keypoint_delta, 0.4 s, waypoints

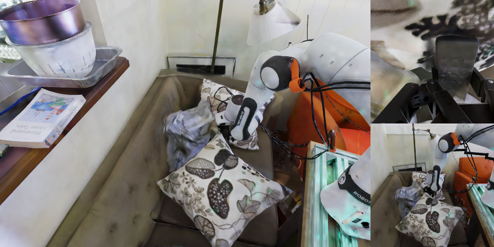R 246 893 867, -1 96 29, 80 19 -57, 47. Camera 989, 0 68 73, 100 0 0

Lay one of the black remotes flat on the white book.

R504498498531508477468493522
